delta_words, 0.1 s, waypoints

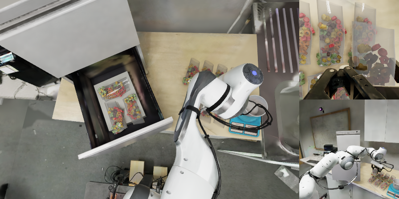R 170 805 212, -23 97 7, -94 -24 24, 60. Camera 952, -11 96 25, 99 11 0

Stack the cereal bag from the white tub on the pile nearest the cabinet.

R left 10 down 18 near 1 tipnear 1 cw 3 tipleft 1 close 1
